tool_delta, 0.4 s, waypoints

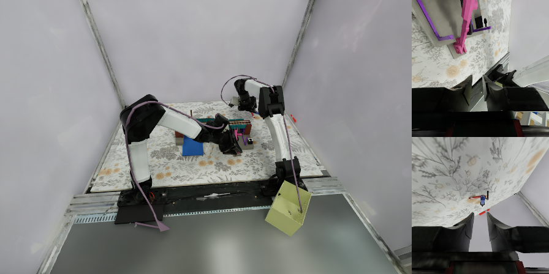R 314 642 943, 37 87 33, 21 -42 88, 33. L 151 619 562, 71 63 32, 69 -71 -15, 28. Camera 707, 0 69 73, 100 0 0

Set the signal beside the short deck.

R496506503496496501501 L500499500500500500501
